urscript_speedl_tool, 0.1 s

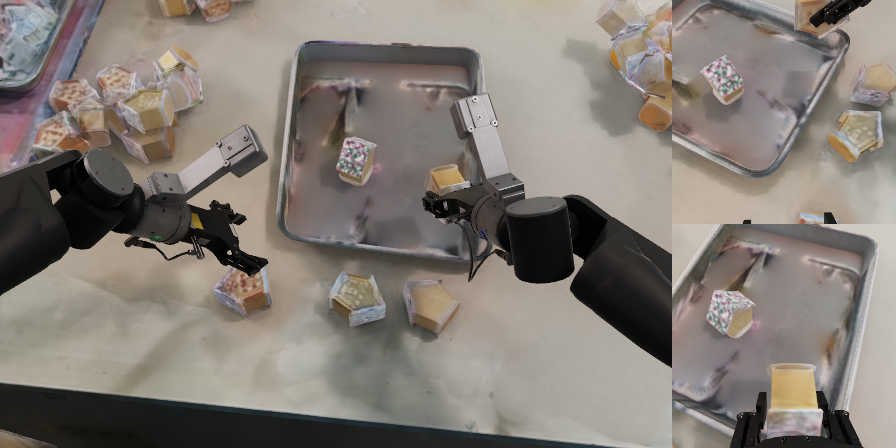R 161 749 472, -18 74 65, 97 1 26, 46. L -123 772 410, 50 83 24, 42 1 -91, 70. Camera 874, 0 87 49, 100 0 0

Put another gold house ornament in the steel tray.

speedl(in_tool([0.137, -0.051, 0.200, -0.48, 0.27, 0.70]), a=5) # right
rq_move(250) # right
speedl(in_tool([-0.154, 0.073, -0.079, -0.30, -0.13, 0.44]), a=5) # left
rq_move(1) # left
